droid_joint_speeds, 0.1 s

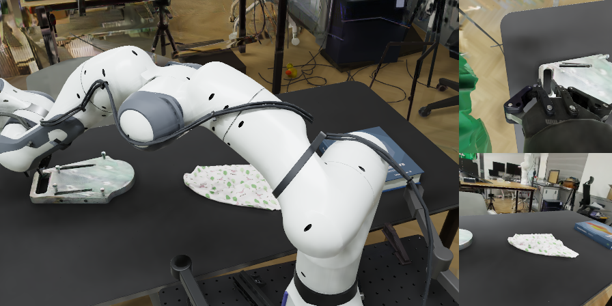R joints 44 64 6 -58 -28 133 -113, 593 582 66, 34 -1 -94, -7 -100 -1, 30. Camera -506 307 896, 77 -19 -61, -24 -97 0

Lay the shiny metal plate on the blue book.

[0.01, 0.11, -0.01, 0.09, 0.01, 0.03, 0.00, 0.65]
